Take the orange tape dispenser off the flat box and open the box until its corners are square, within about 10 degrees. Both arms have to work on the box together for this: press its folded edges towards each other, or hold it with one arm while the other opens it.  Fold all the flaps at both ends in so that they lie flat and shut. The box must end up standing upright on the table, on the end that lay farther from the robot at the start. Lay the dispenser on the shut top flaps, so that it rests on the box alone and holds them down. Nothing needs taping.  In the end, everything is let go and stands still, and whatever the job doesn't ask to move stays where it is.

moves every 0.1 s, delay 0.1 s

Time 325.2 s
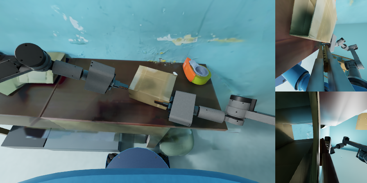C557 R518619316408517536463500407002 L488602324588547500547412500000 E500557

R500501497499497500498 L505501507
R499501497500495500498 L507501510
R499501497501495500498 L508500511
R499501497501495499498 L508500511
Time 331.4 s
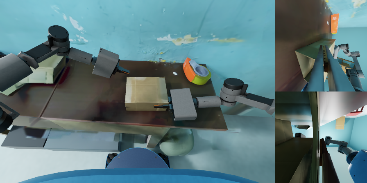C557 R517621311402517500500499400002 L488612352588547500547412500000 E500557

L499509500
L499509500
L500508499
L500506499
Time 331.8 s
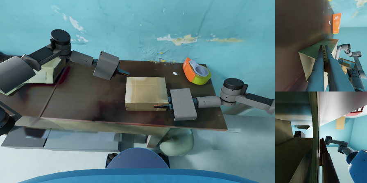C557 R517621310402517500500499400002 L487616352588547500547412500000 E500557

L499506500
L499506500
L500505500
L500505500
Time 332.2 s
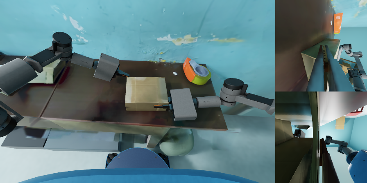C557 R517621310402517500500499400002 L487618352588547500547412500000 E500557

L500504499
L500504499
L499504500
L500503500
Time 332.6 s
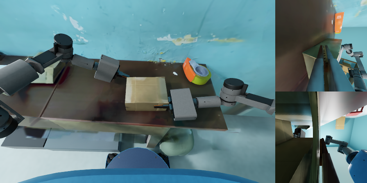C557 R517621310402517500500499400002 L487620352588547500547412500000 E500557

L500502500
L500502500
L500503500
L500503500
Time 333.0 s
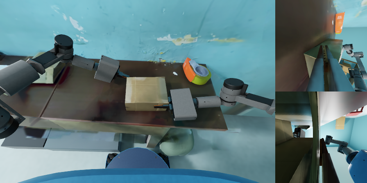C557 R517621310402517500500499400002 L487621352588547500547412500000 E500557

L500503500
L500503500
L500502499
L499502499
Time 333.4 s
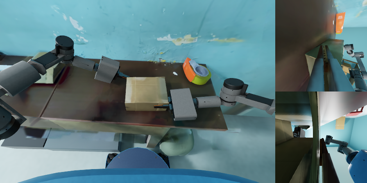C557 R517621310402517500500499400002 L487622352588547500547412500000 E500557

L499503500
L500503500
L500502500
hold
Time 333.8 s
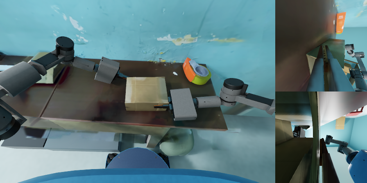C557 R517621310402517500500499400002 L487623352588547500547412500000 E500557

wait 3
L501501495
L503503489
L503503487
L502502490
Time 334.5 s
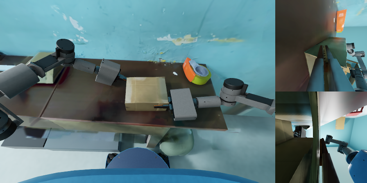C557 R517621310402517500500499400002 L488624348588547500547412500000 E500557

L502501490
L504501488
L504501488
L503500491
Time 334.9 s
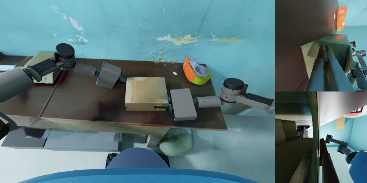C557 R517621310402517500500499400002 L490624344588547500547412500000 E500557

L505500493
L509500492
L508500494
L509501495
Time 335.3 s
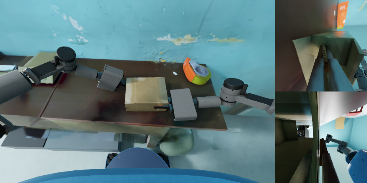C557 R517621310401517499501499400002 L492624340588547500547412500000 E500557

L512501495
L508500496
L502500499
hold
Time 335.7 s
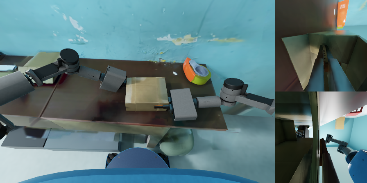C557 R517621310402517500500499400002 L495625339588547501547412500000 E500557

L495500496
L490499493
L488499493
L487500494
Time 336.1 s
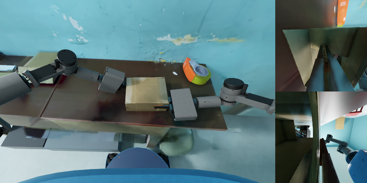C557 R517621310402517499500499400002 L493624336588547500547412500000 E500557

L488500493
L488500493
L487500494
L490500495
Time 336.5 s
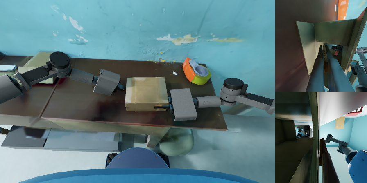C557 R517621310402517499500499400002 L488624333588547500547412500000 E500557

L493500493
L493500490
L493500488
L493501488
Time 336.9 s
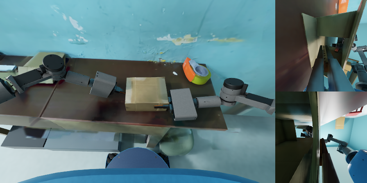C557 R517621310402517499500499400002 L485624329588547500547412500000 E500557

L493501488
L493500488
L494500490
L497500490
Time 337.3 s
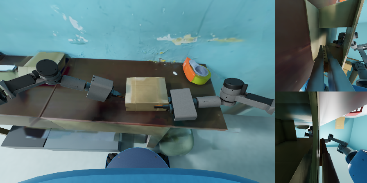C557 R517621310401517499500499400002 L482624324588547500547412500000 E500557

L499500488
L499501487
L499501487
L499500486
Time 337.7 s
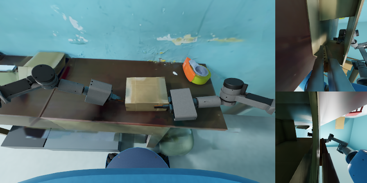C557 R517621310401517499500499400002 L482624319588547500547412500000 E500557

L499500486
L499500487
L499501490
L502501490
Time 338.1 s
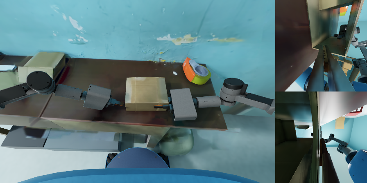C557 R517621310401517499501499400002 L481624313588547500547412500000 E500557

L505501489
L506501488
L506501487
L506501488
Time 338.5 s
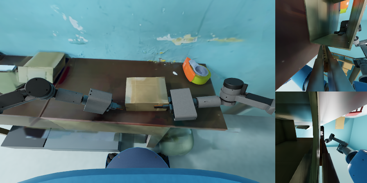C557 R517621310401517499501499400002 L483624308588547500547412500000 E500557

L506500490
L506500500
L507501509
L508501511
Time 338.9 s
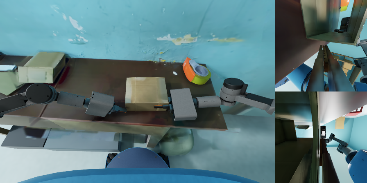C557 R517621310402517499500499400002 L486624306588547500547412500000 E500557

L507501510
L507500510
L507500511
L508500511
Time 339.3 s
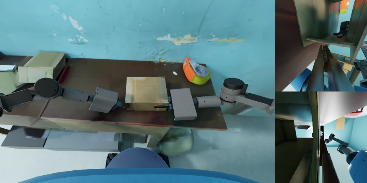C557 R517621311402517500500499400002 L489625311588547500547412500000 E500557

L508500511
L505500507
L507500505
L510500506
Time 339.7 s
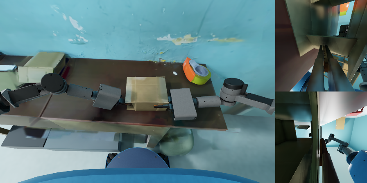C557 R517621311402517500500499400002 L492625315588547500547412500000 E500557

L510500505
L506500502
hold
L494499502
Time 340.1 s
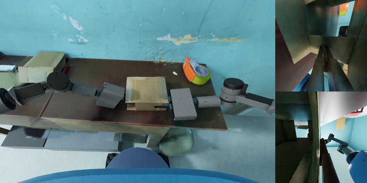C557 R517621311402517500500499400002 L495625316588547500547412500000 E500557

L489498504
L487498505
L487498505
L487498505
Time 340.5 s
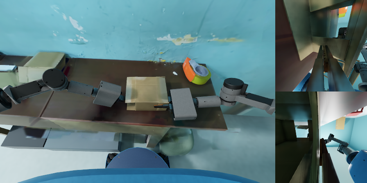C557 R517621311402517500500499400002 L491624318588547500547412500000 E500557

L487497504
L487497504
L490498504
L494495505
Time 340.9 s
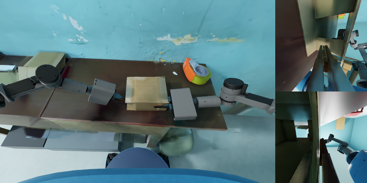C557 R517621311402517500500499400002 L485623320588547500547412500000 E500557

L495490506
L495489506
L495489506
L495489506
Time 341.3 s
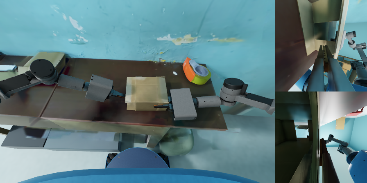C557 R517621311402517500500499400002 L483619322588547500547412499000 E500557

L495489506
L497492505
L502492504
L505490504
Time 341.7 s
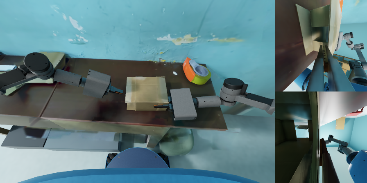C557 R517621311402517500500499400002 L481614325588547500547412500000 E500557

L506489504
L506489505
L506489505
L505489504
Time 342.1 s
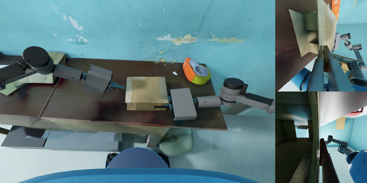C557 R517621311402517500500499400002 L484610327588547500547412500000 E500557

L506499502
L508508500
L508510499
L507509500
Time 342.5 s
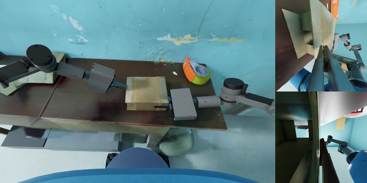C557 R517621311402517500500499400002 L487610327588547500547412500000 E500557

L505507500
L504506500
L504507500
L504507500
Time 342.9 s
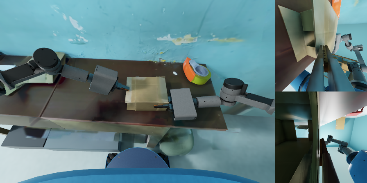C557 R517621311402517500500499400002 L489613327588547500547412500000 E500557

L503507500
L503506500
L503505500
L502505500
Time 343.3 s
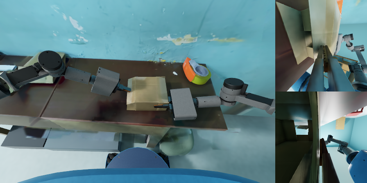C557 R517621311402517500500499400002 L490615327588547500547412500000 E500557

L502504500
L502503500
L502503500
L503502500
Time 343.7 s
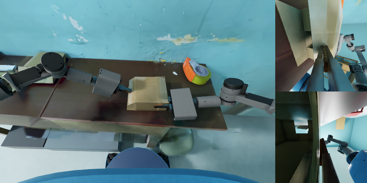C557 R517621311402517500500499400002 L491617327588547500547412500000 E500557

L503502500
L502502500
L502502500
L502501500
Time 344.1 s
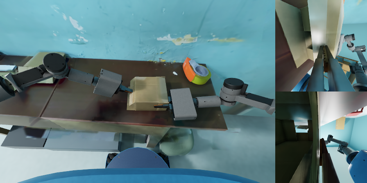C557 R517621311402517500500499400002 L492618327588547500547412500000 E500557

L502501500
L502502500
L502502500
L502501500
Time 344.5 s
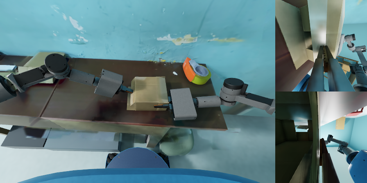C557 R517621311402517500500499400002 L493618327588547500547412500000 E500557

L503501500
L502502500
L502501500
L502501500
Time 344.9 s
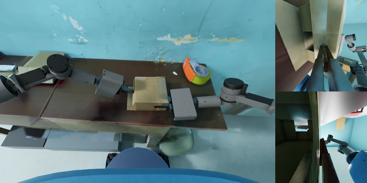C557 R517621311402517500500499400002 L494619327588547500547412500000 E500557

L502501500
hold
hold
hold
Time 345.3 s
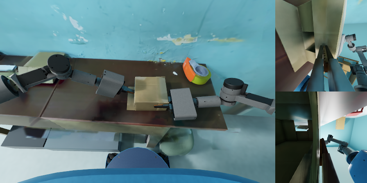C557 R517621311402517500500499400002 L494619327588547500547412500000 E500557

hold
L494500500
L488499500
L486498500
R500499500 L486498500
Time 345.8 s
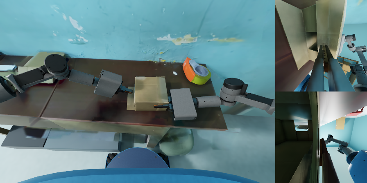C557 R517621311402517500500499400002 L491619328588547500547412500000 E500557

L486498501
L486498501
R500500500 L486498500
L491498500
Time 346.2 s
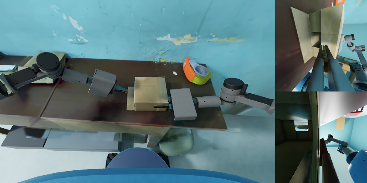C557 R517621310402517500500499400002 L485618328588547500547412500000 E500557

R499497501500500497498 L491498500
R499495502500499495498 L488497500
R500494503501499494498 L487497500
R499494502501499494498 L487497500
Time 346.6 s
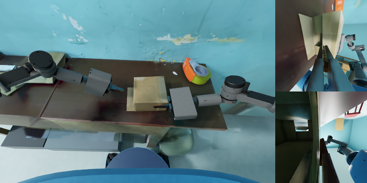C557 R517619310402522498501498400002 L481616328588547500547412500000 E500557

R499495502501498494498 L486496500
R499495502501498494498 L486496500
R500496502500499497498 L492498500
R500495503501499495498 L495495499500500504500
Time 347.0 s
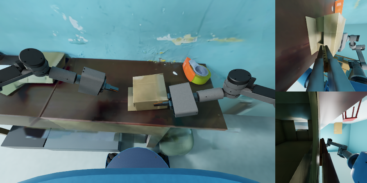C557 R517617311405530497503499400002 L475615328588547500547412500000 E500557

R499493503501498491498 L495490499500500509500
R498492503501496490498 L494488500501500510500
R499494503501497493498 L496491500501500507500
R499494503502497493498 L498491500501500507500
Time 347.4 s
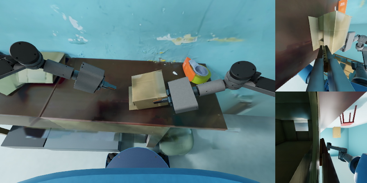C557 R516615313409541494506499400002 L473611327583556501556417500000 E500557

R498495503501496491498 L499488500500500509500
R498494505502495491498 L500486500501501510500
R499495504501496493498 L500490499501501508500
R498496503501496493498 L500490499500500508500
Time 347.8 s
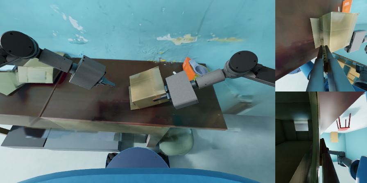C557 R515612314415552490511499401002 L473606327575566501566425500000 E500557

R498496503502495492498 L499488499500500509500
R498495503502495491498 L499487499501501509500
R499496502501496493498 L500490500500501508500
R498497502502495494498 L500490500500500508500
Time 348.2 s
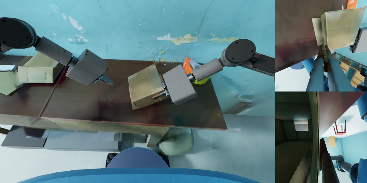C557 R515610315423562485518499402002 L472601327565576500576435500000 E500557

R498497503502494492498 L500488499500500509500
R498496503502494492498 L499487499500500510500
R499497502502495494498 L500490499500500508500
R498497503503493491498 L500495500501501503500
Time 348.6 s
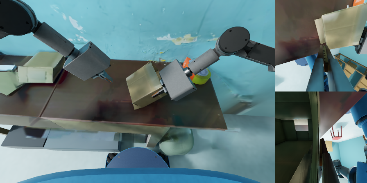C557 R514609316431570481526500403002 L472596326555584500584445501000 E500557

R498496504504490487498
R497496503505488487498
R497496502505488487498
R498497502506488488498
